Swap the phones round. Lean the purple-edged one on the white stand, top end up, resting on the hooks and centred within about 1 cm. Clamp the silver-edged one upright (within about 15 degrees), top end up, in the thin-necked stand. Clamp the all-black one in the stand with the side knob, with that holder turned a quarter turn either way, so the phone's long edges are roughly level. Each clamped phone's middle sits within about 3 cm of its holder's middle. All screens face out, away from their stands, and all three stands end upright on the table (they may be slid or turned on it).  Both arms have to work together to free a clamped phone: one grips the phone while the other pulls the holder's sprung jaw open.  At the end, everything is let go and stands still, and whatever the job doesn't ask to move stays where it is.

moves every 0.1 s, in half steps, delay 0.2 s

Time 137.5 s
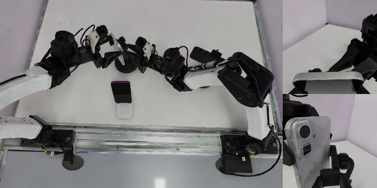C568 R483673367411498546546492588024 L481664365582527550551505414071

L490484510507494496490
L490484510507494496490
L490484510507494496490
L490484510507494496490
L490486510507494496490
L492486509506494497490
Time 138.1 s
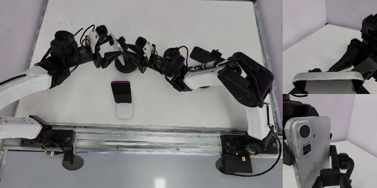C568 R483672367411498546546492588024 L481664365582527550551505414071

L492488509506494497490
R500504500 L492490509504494499490
R500504500 L493490507504496499490
R500504500 L493490507504496499490
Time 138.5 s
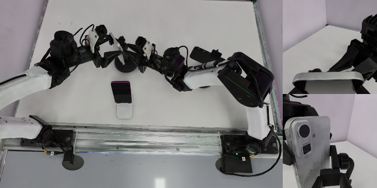C568 R483672367411497546546492588024 L481664365582526550551505414071

R500506500 L493492507
R501506499 L494492506
R501506499 L494494506
R501506499 L494494506
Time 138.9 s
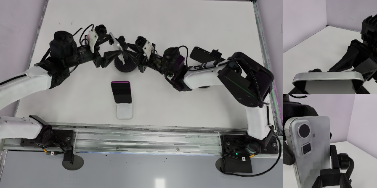C568 R483672367411497546546492588024 L481663365583525551551505414071

R501506499 L494494506
R501506499 L494494506
R501506499 L494494506
R501506499 L494494506
R501506499 L494494506
R501506499 L494494506
R501506499 L494494506
R504508499 L494494506
R508508497 L494494506
R513510496 L494494506
R515512496 L494494506
R520514494 L494494506
R524518493 L494494506
R525520491497500497490 L493496507
R525520491496500496490 L493496507501494501490
R527520493494502494490 L493494510501494501490
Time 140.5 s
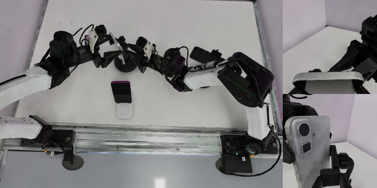C568 R484672367411496546546492588024 L481663365583525550550505414071

R528520494496502493490 L493494510503494500490
R530520492496502493490 L493492510503494500490
R530520492496500493490 L493494510504494501490
R530520492496500493490 L492492511504494501490
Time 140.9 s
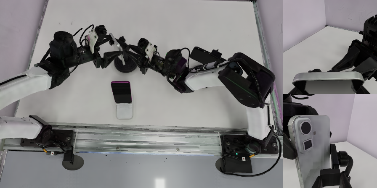C568 R485672366411496546546492588024 L481663364583525549550504414071

R530520495496500493490 L492492511504494501490
R531520494497500494490 L492492511504494501490
R531520494497502494490 L492492511504494501490
R531520494497502494490 L492492511504494501490
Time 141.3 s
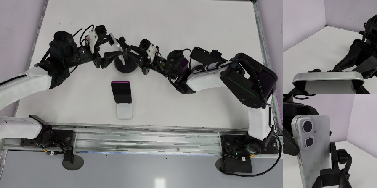C568 R487672365411496546546492588024 L481664364583525549550504413071

R531520494496502493490 L492492511504492501490
R530520492496500493490 L492492511504492501490
R530520492496500493490 L492492511504492501490
R530520492497500494490 L492492511504492501490
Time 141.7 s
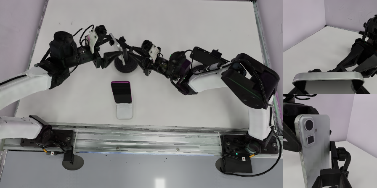C568 R488672364411496546547492588024 L481664364583525549550504413071

R531520494497500494490 L492492511504492501490
R531520494497500494490 L492492511504492501490
R530518492496502493490 L492492511504492501490
R530518492496502493490 L492492511504492501490
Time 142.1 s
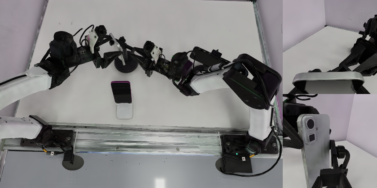C568 R490672363411496546546492588024 L481664364583525549550504413071

R530518492496502493490 L492492511504492501490
R530520492496500493490 L490492513504492501490
R532522492496500493490 L490494516504490501490
R530522495496502493490 L489494517506488503490
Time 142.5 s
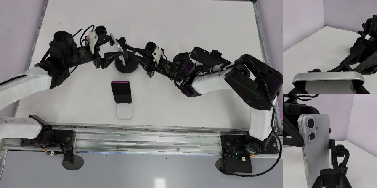C568 R491672362411496546546492588024 L481663364584525548549504413071

R528522497496502493490 L486494520506488503490
R523520500497502494490 L485494521506486503490
R520516500 L483494523506486503490
R517514500497502497490 L483494523506486503490
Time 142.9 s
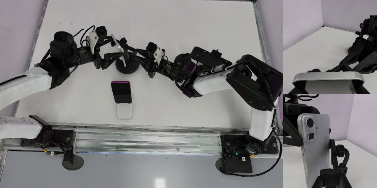C568 R492672362411496546546492588024 L482663363585525546547503412071

R514510500 L483494523506486503490
R514510500 L483494523506486503490
R513512498 L483494523506486503490
R514510497 L483494523506486503490
R514512497 L483494523506486503490
R514512497 L483494523506486503490
R514510497 L483494523506486503490
R514510497 L483494523506486503490
R514510497 L483494523506486503490
R514512497 L483494523506486503490
R514510497 L483494523506486503490
R514510497 L483494523506486503490
R514510497 L483494523506486503490
R514510497 L483494523506486503490
R514510497 L479494530506476503490
R514512497 L477492539506466503490
R514512497 L471492547506456503490
R514512497 L467492554507448501490
R514512497 L463492556507442501490
R514512497 L458492557509438503490
R514514497 L451490562509432503490
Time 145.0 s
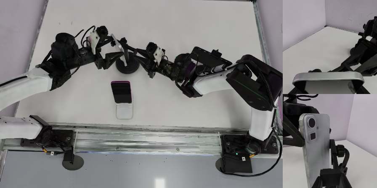C568 R492672362411496546546492588024 L482663363582525551552502415071

R515514496 L444490566509426503490
R515514496 L443492564507422501490
R515514496 L442492563509420503490
R515514496 L441492560509418503490
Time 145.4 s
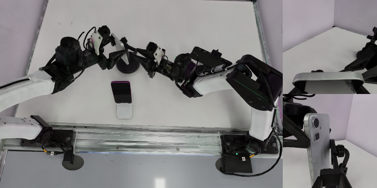C568 R492672362412496547547492588024 L484663365575524561563501422071

R515514496 L440492559509416503490
R515514496 L439494560509416503490
R515514496 L440496562507416504490
R516514498 L453494557507424504490
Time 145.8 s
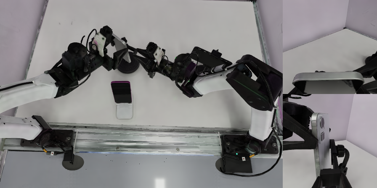C568 R492672362412496546547492588024 L484663366564523574576500435071

R516512498 L465494550506432506490
R515512496 L462492544506444508490
R513514493 L458492540506454508490
R508512491 L458494535506464508490
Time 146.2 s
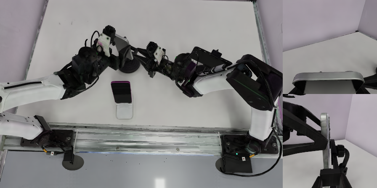C568 R493672363412497548548492588024 L486663369550522584586499449071

R504512493 L461494535504468510490
R496512496 L465494530504472510490
R490510502 L468494527504474510490
R485508507 L473494524504478510490
R479508510 L478494520504482510490
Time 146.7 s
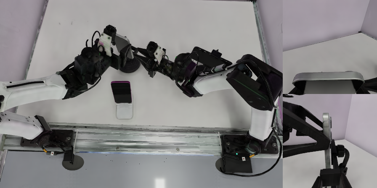C568 R493672363412497548548492587024 L486663369548522585587499451071

R482510507 L478496520504482510490
R483512506 L480498517503486511490
R483512503 L483500512503490511490
R484512502 L483500512503492511490
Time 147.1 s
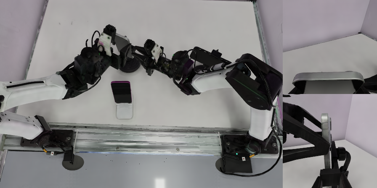C568 R491672365412497548548492588024 L486662369548521585587499451071

R482510502500496500490 L483502509503492511490
R479508502 L486502506503494511490
R479508502 L487502504503496511490
R483510500 L489504503502496510490
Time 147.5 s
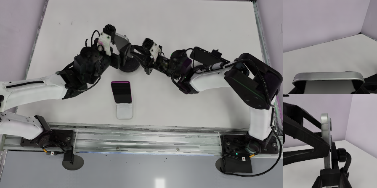C568 R489671365412497548548492588024 L485662370548521585587499451071

R487512496 L492506500500498508490
R489514495 L496508499500498508490
R490514496 L496510499499498510490
R491514494 L496510499499498510490
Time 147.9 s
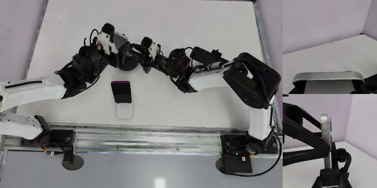C568 R488671366412496547548492588024 L484661370547520586588500452071

R491514494 L497510497499498507490
R494512494 L499508499499498507490
R497508494 L500504497
R499504496
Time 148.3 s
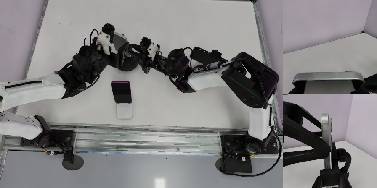C568 R487672366412497547547492588024 L484662370546522586588502452071

R499502496
R500502497
R500502497
hold
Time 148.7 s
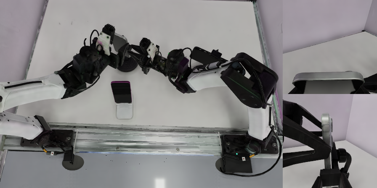C568 R487672366412497547547493588024 L484663370546522586588503453071

hold
hold
hold
R501502499500500500523
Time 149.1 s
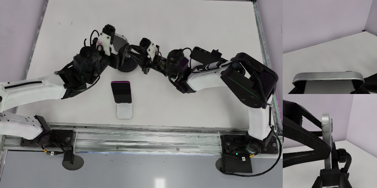C568 R487672366412497547547493588024 L484663370545522586588504453071

R501502499500498500523
R501502499500500500518
R504508504 L518494493500512494490
R506512508499504496500 L531494485498518493490
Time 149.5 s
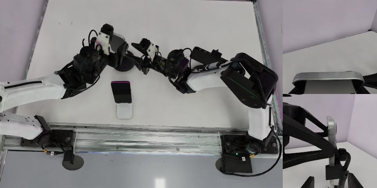C568 R486671365411495545545492589045 L480663372539523589591506459071

R506512508499504496500 L534494485498520493490
R506510506 L532494484498520493490
R506510506 L531494485498518493490
R507508504 L530494487498516493490
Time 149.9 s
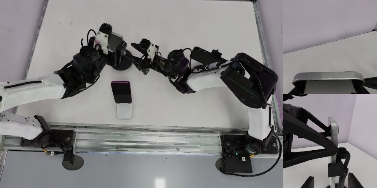C568 R486671365411495545545492589045 L479663373537523590592507461071

R511506503499502499500 L524494490500512494490
R520506497 L514494494500508494490
R527502493 L508494497500504494490
R535494487 L506496500
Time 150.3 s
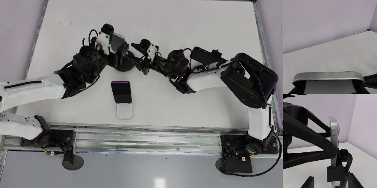C568 R486672364411496545545492589045 L482663371542523588590506456071

R539476485503502506500 L503496500
R538460487507502510500 L501496501
R532452490509502511500 L499496501
R528456494507500510500 L499496501
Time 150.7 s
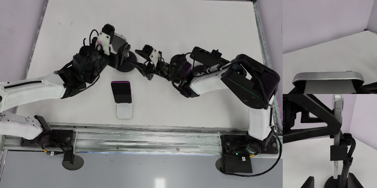C568 R490678361411502545544493589045 L483663371544523587589505454071

R525462494506500508500
R525466494506500508500
R518468495506500508500
R517470494504500507500
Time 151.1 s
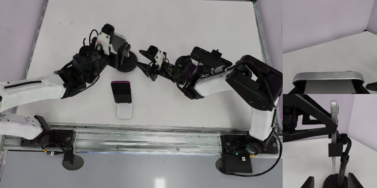C568 R494676360411501546545493589045 L483663371544523587589504454071

R518468495504500507500
R518468495504500507500
R513466498506500508500
R508466500506500508500
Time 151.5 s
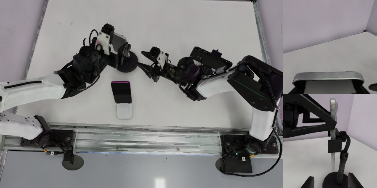C568 R496677359411501546546493589045 L483663371544522587589503454071

R506468500506500508500
R506470500504500507500
R506472500504500507500
R506474500503500506500
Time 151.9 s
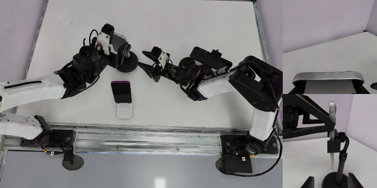C568 R497676359411500546546493588045 L483663371544522587589503454071

R506480500
R503490500
hold
R499506499
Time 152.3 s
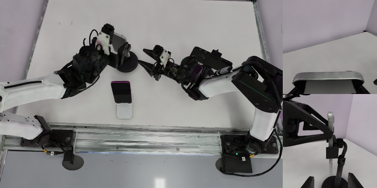C568 R497672359411497546546492588045 L483662371544522587589503454071

R499508499
R500508500
R500508500
R500506500
R500506500
R500506500
R499506501
R499504501
R499504501 L499500501500500503525
R499504501 L500502500500500503525
R497504500 L500506500499500504520
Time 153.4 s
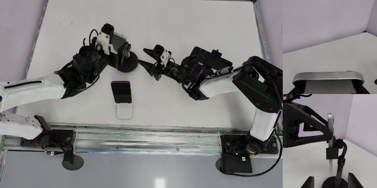C568 R498672359411496546546492588045 L483662371545521587589503454073

R499504501 L494544494488500516500
R499504501 L493570493481502523500
R499504501 L493574493479502524500
L493574493479502524500
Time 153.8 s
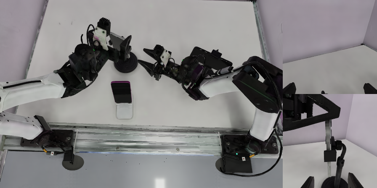C568 R498672359411496546546492588045 L484653372545509589589498455094

L494572492481502523500
L493566490482502521500
L491558489485502519500
L488550486488500516500
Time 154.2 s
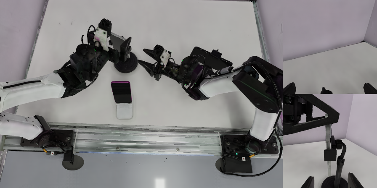C568 R498672359411497546546492588045 L484655372545513588589500455094

L486540483489500514500
L481532476490498513500
L480526469490498510500
L475524462490498510500
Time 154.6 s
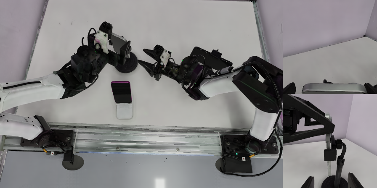C568 R498672359411497546546492588045 L483659371544518588589502455094

L473526462490496510500
L471528469490496510500
L476530473490496510500
L478532479490496510500
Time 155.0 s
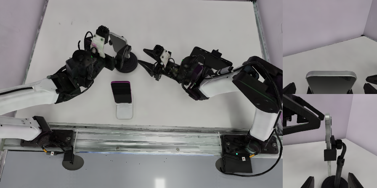C568 R498672359411497546546492588045 L481657365546517587588502453094

L481532479490496510500
L483530480492496509500
L484530485492496509500
L486530486492498509500
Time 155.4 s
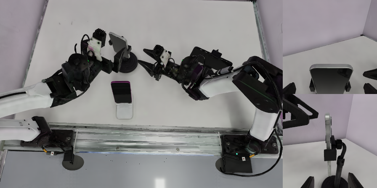C568 R498672359411497546546492588045 L479656362546517587588503453094

L487528485490498507500
L487530487490498507500
L490532490490498507500
L490536496490496507500
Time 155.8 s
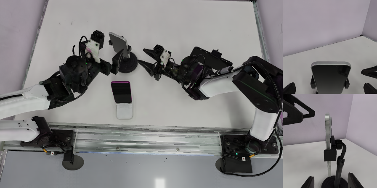C568 R498672359411497546546492588045 L478655360546517587588503453094

L491538497492496509500
L491536497490496507500
L493534499490496507500
L494530497492498506500
